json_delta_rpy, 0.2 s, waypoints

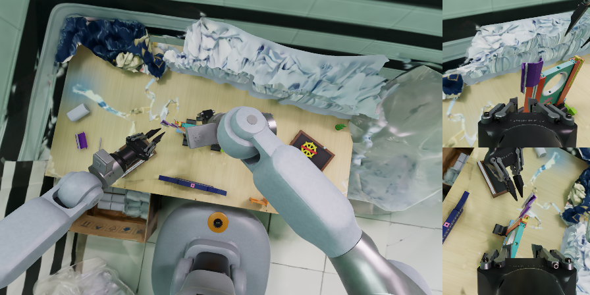R 569 105 305, 12 39 -91, 92 30 25, 36. L 541 241 229, 66 -43 -62, -53 -85 2, 18. Camera 473 15 987, 6 2 -100, 15 -99 -1

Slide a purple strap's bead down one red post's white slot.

{"right": {"position": {"x": 0.0, "y": -0.1, "z": 0.1}}, "left": {"position": {"x": -0.1, "y": -0.6, "z": 41.6}, "rotation": {"roll": 0.0, "pitch": -0.1, "yaw": 0.0}}}
